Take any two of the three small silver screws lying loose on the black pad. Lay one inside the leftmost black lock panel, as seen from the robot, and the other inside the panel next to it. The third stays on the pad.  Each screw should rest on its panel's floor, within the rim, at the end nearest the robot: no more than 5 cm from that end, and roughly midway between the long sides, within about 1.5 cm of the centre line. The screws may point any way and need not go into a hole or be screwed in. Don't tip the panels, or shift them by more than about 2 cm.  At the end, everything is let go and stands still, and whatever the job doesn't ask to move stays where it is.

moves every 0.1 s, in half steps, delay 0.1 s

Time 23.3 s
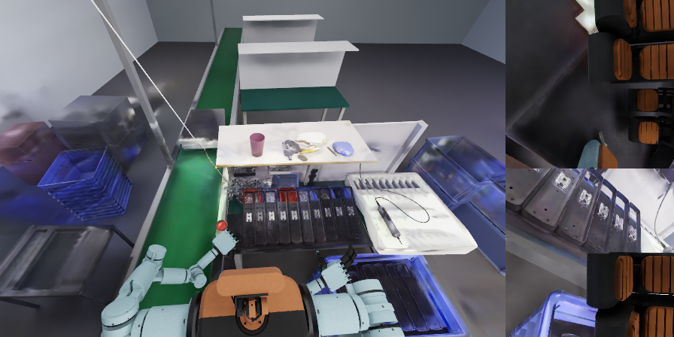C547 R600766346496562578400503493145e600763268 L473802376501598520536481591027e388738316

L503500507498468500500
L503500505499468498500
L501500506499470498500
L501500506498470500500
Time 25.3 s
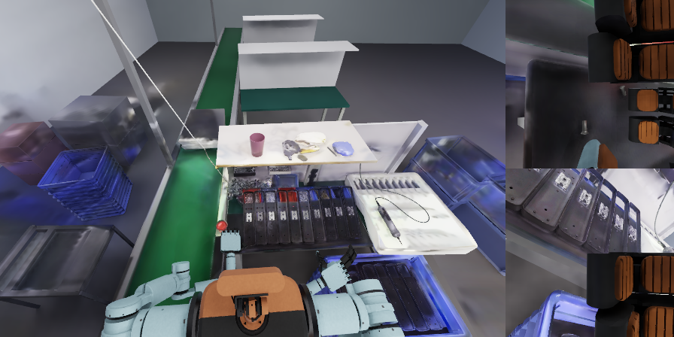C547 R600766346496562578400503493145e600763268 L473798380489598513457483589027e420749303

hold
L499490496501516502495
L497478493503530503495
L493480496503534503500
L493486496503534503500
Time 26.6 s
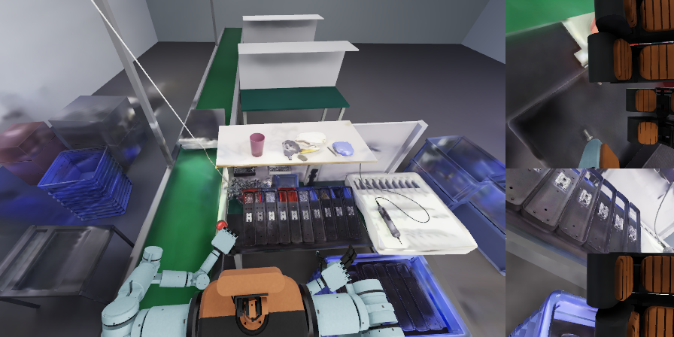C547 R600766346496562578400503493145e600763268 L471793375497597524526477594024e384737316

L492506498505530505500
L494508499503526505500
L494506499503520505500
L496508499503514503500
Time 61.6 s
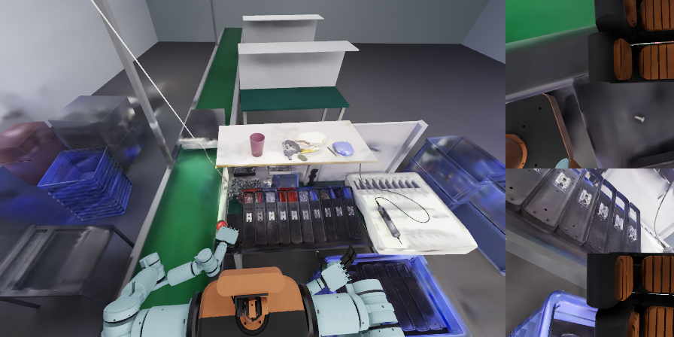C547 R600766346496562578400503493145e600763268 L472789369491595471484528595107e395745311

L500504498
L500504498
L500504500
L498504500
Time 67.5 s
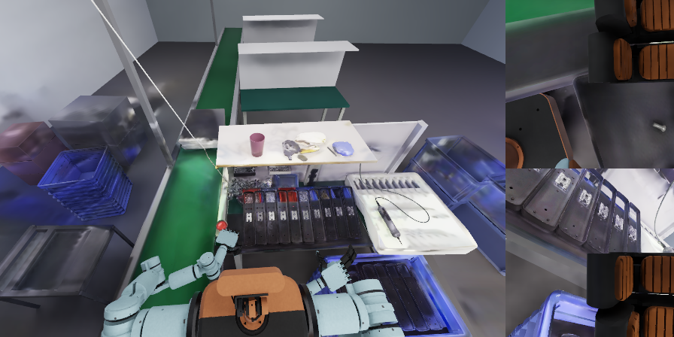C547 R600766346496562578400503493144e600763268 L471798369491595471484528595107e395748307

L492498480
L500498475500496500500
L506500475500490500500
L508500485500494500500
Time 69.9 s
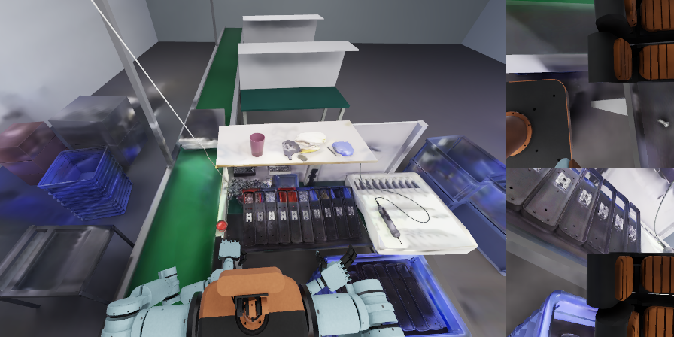C547 R600766346496562578400503493144e600763268 L476793353498595469461527588110e411754298

L501498502
hold
hold
hold
R488504497499494496500 L499496504504504501460
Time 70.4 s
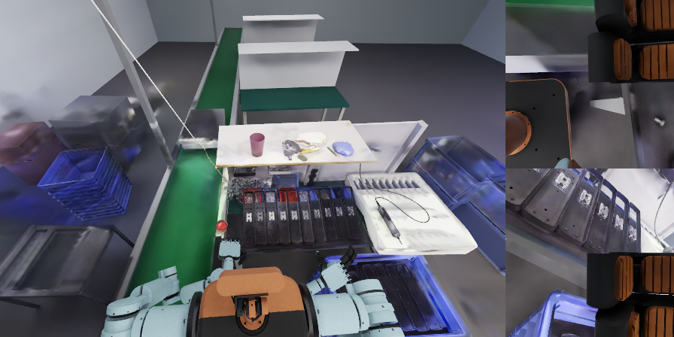C547 R600766346496562578400503493144e600763268 L476793353498595469461528588110e411753298

R477506495498490491500 L496492507508508502460
R475508494498490491500 L498490508510510502484
R474508496498488489500e487496468 L496492507509510504488
R478506497498490491500e484496463 L496492507507508504500
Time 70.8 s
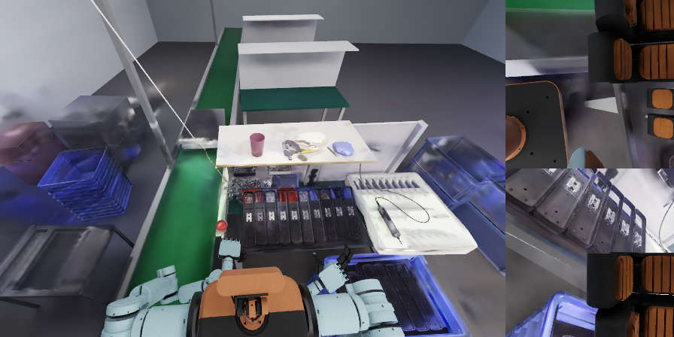C547 R595767345494563577402510484145e599762266 L476791355495597475467522592052e409753299

R479510493496492493500 L496494507508506502500
R475508494496490491500 L498496508510508502500
R475508494498488491500 L498498508509510504500
R477508495498488491500 L496496509509508504500
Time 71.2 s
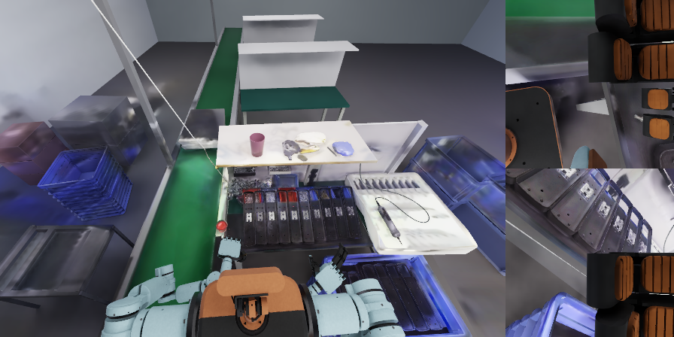C547 R590769344492566575404514477145e598762262 L476790357491598482473515595053e405753300

R479506495498490491500e492496480 L496496509510506502500
R478506497498490491500e490496479 L496498507508508502500
R479508495496490489500 L496500507509508504500
R474508496498490489500 L496500509509508504500
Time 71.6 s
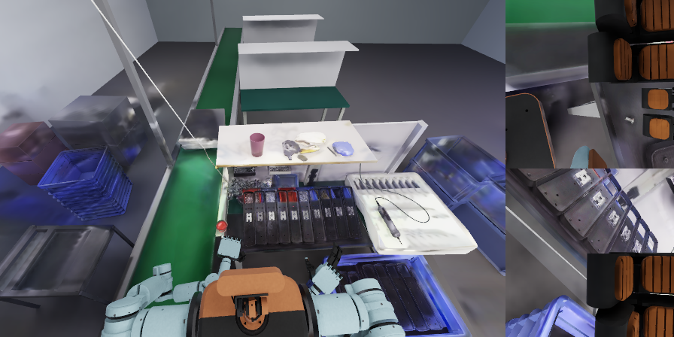C547 R585770343491568573407521469145e598761259 L475789358488599490478507597053e402752301

R474508496498490491500 L498500508509510504500
R479508495497490493500 L496498507510508502500
R478508497498490491500 L496500507508506502500
R476508496498488489500 L496502507507508504500
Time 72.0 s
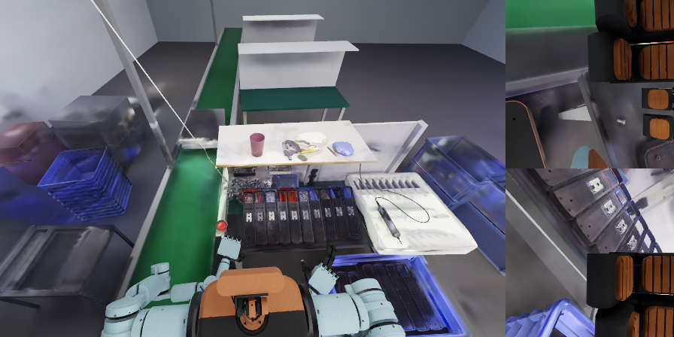C547 R579772342490569571412527461145e598761259 L475789360486599497484500599053e399752302

R474508496498488491500e498498489 L496504507509510504500
R474510496498490491500e496498489 L496502509509508504500
R478510497498490491500 L496502507509508504500
R478508499498490491500 L496504507510508502500
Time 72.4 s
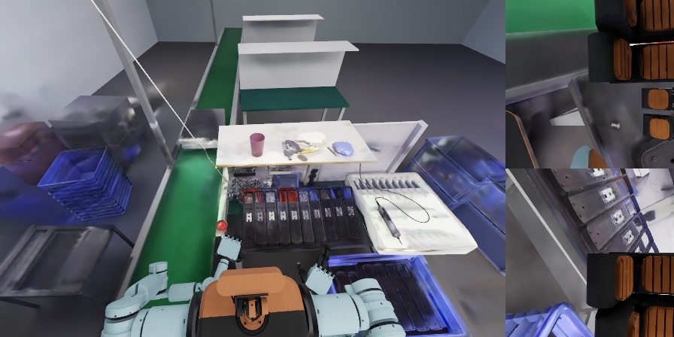C547 R574774342488571569417532453145e598761258 L474789362484598506491493599053e396751303

R474508498498490491500 L496506509509508504500
R474510498498488491500 L496506509507508504500
R476510498498488491500 L496504507510508502500
R478508497498490491500 L496504507509508504500
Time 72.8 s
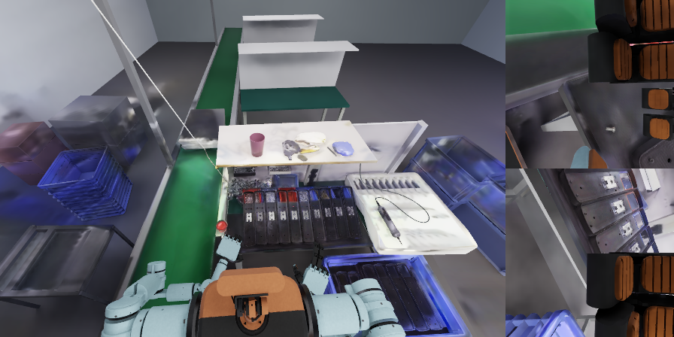C547 R568776341488573567424536446145e599761258 L474790364482597514497486599053e393750303

R476510498498490491500 L496506507507508504500
R475510500498490491500 L496506509509508504500
R478510499498490491500 L496508507509508504500
R476512498498488491500 L496508507510508502500
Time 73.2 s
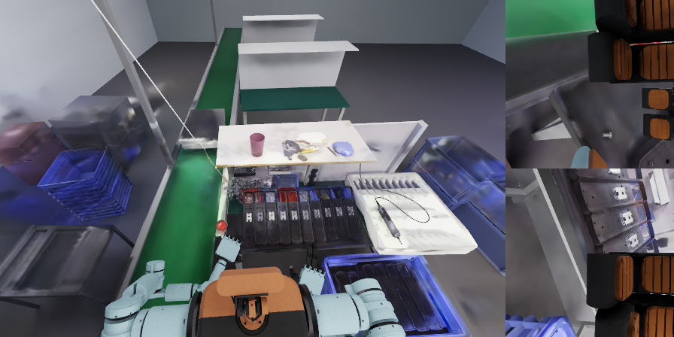C547 R563778341487575565431540440145e599761259 L473792365481596521504479598053e391750303

R476510498498490491500 L496508507509508504500
R477510501498490491500 L496510507507508504500
R477512501498490491500 L496510509507508504500
R477512501498490489500 L496512509509508504500
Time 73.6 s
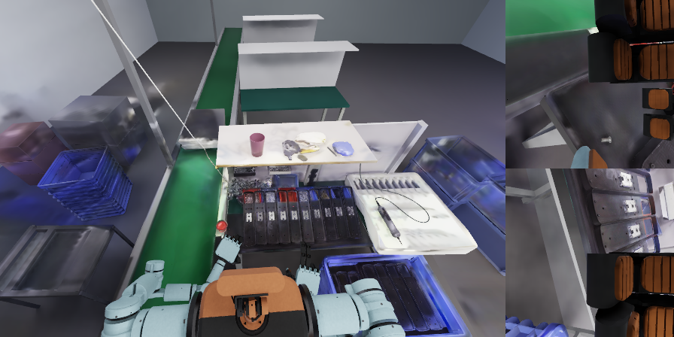C547 R558780341487577563438543434145e600761260 L473793367481594528510474596053e390749304

R475512500498488491500 L498512508510508502500
R475512500498488491500 L496512507509508504500
R487506501499494494500 L497508503505504503500
R487506501499494496500 L500506502
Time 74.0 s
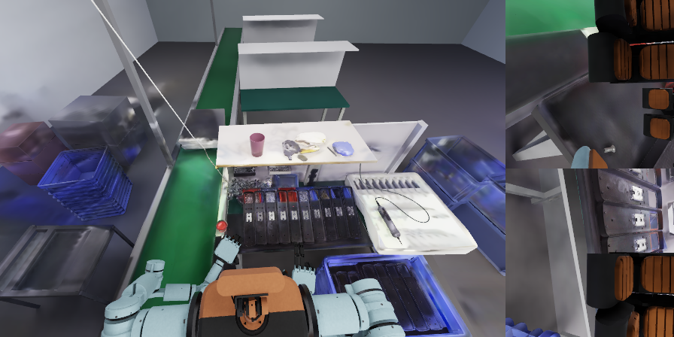C547 R553783341488579560447546429145e601761262 L472796369480591535516468593053e389749304

R479512501497492493500 L500508500
R477512503498490491500 L500508500
R477512503498490491500 L500508500
R477512503498490491500 L500508500
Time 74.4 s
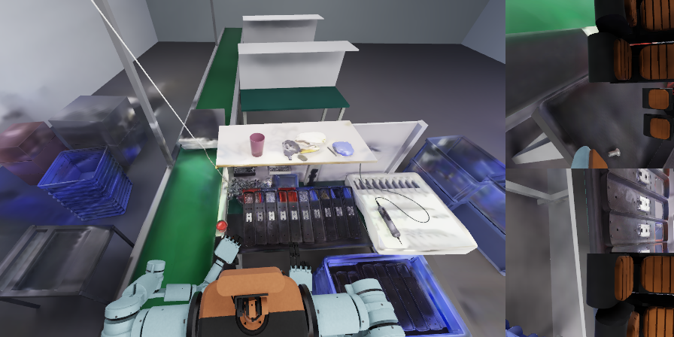C547 R548785341489580558455548425144e601762263 L471798369479591536516467593053e390749303

R485508501499494494500 L500506500
R485508501499494496500
R479512503497490493500
R477512503498490491500
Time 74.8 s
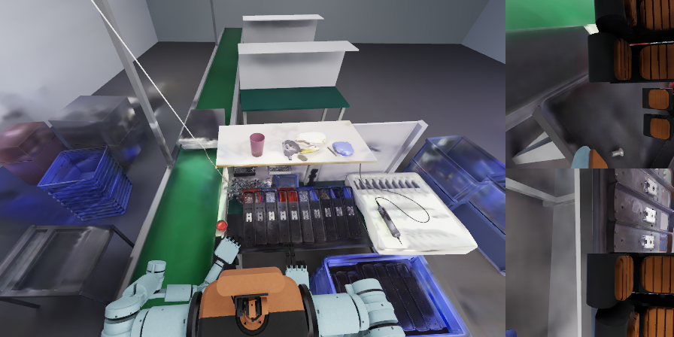C547 R544788342489582556462549421144e601762265 L471798369479591536516467593053e390750303

R477514503498490491500
R477514503498490491500
R485508503499492494500
R485508505499492494500
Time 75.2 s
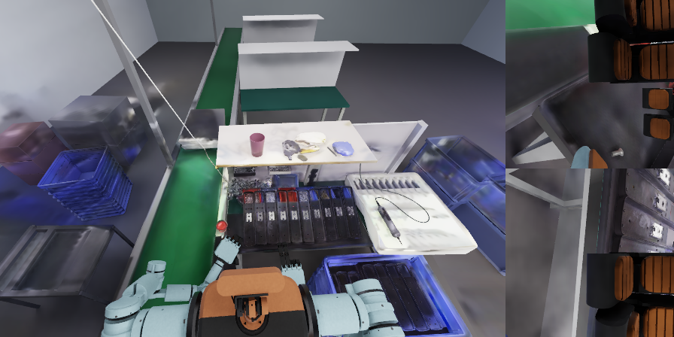C547 R540790342490583555471550418144e602762267 L471798369479591536516467593053e390750303

R481514504500492492500
R477514503497490493500
R476514505497490493500
R476512505500490492500
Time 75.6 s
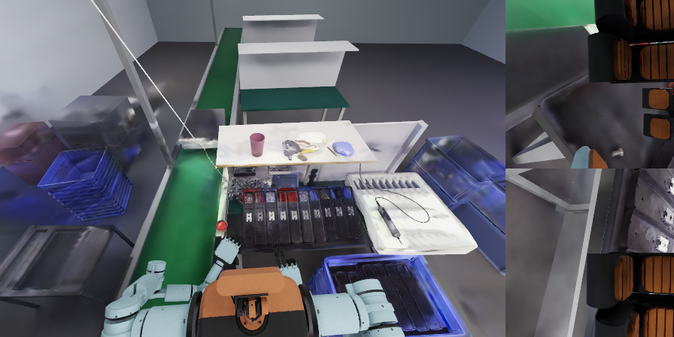C547 R535793343491584553480550416144e602762269 L471798369479591536516467593053e390750303

R483510504499492494500
R483510504497492493500
R481514504498492491500
R478514505499492494500
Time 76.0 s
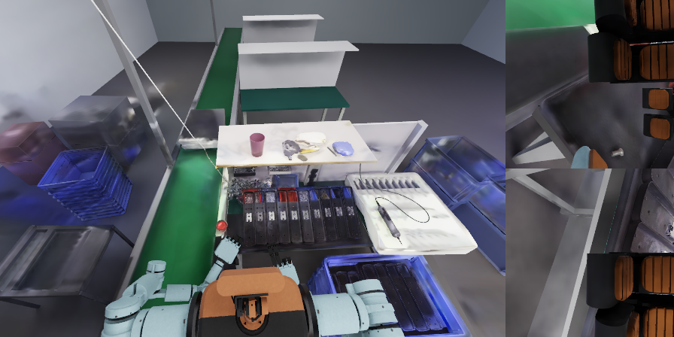C547 R531796344493586551488550414144e602763272 L471798369479591536516467593053e390750303

R476514505497490493500
R478514505498490491500
R485510505499492494500
R483512504499492494500
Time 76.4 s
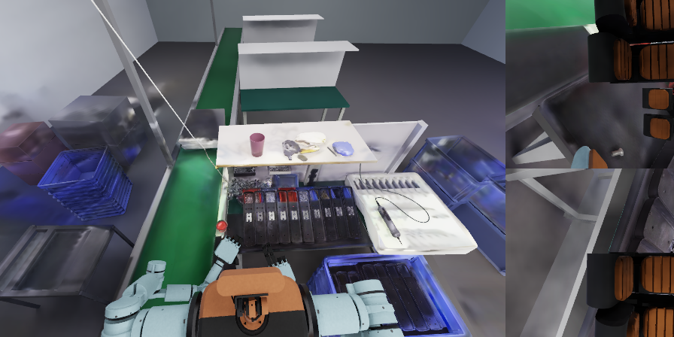C547 R526799345494587550497550413144e601763274 L471798369479591536516467593053e390750303

R478514505498492491500
R478514505498492491500
R480512506499492494500
R482510506499492494500
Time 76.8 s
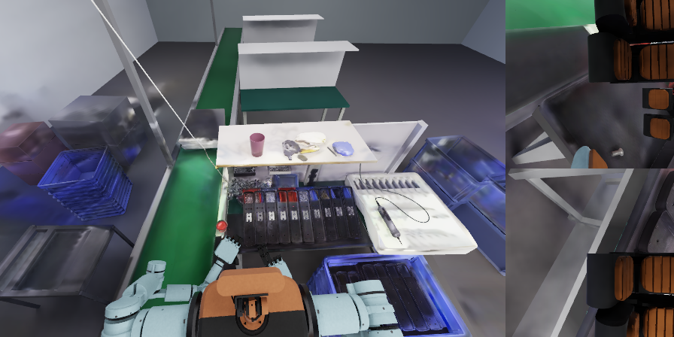C547 R522802346497587548506548413144e601763277 L471798369479591536516467593053e390750303

R485510505499492494500
R487508503499494496500
R487508503499496496500
R489508502499496496500
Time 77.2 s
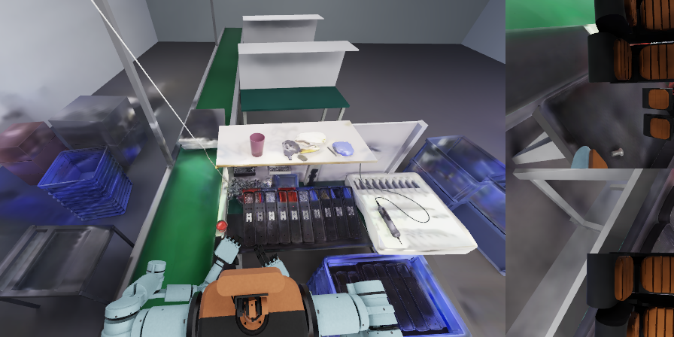C547 R519805347498588547512547413144e600763279 L471798369479591536516467593053e390750303

R489506502499494498500
R489506504499494498500
R491506504
R493504503501498496500
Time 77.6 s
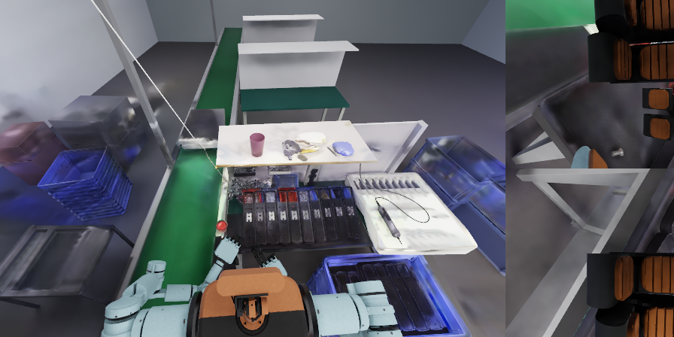C547 R517806348498589546516546413144e600763281 L471798369479591536516467593053e390750303

R494504501501496496500
R493504503
R493504503499498498500
R494504501
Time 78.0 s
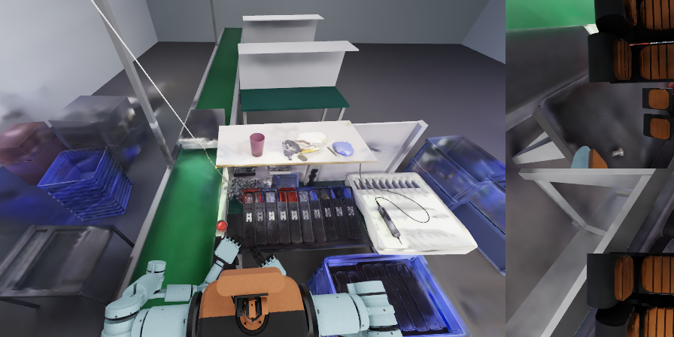C547 R516807348499589546519546413144e599763282 L471798369479591536516467593053e390750303

R496502501500498498500
R496504501
R496502501500498500500
R496502499
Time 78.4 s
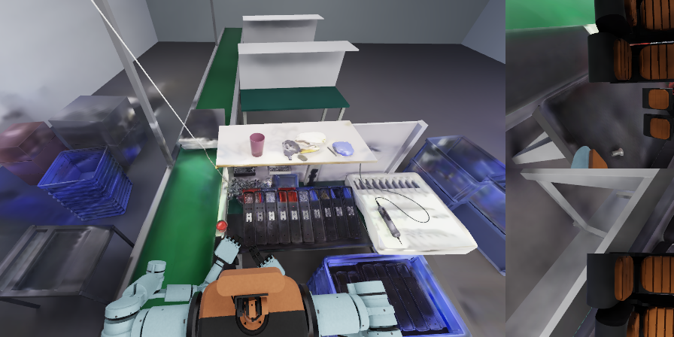C547 R514808348499589546520545413144e599763283 L471798369479591536516467593053e390750303

R496502501499498498500
R496502501
R498502501
R498502501500498498500
